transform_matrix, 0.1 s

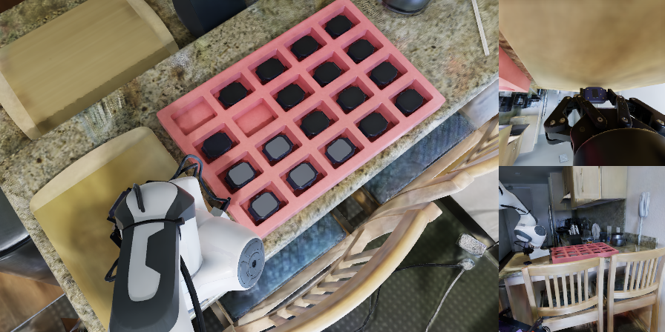R 528 200 42, 38 71 -59, -88 48 0, 61. Camera 308 -38 848, 35 0 -94, 0 -100 0
matrix: -0.284 -0.879 0.383 0.528 -0.517 0.477 0.711 0.200 -0.807 0.004 -0.590 0.042; gripper: 0.061

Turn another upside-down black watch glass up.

gripper: 0.075
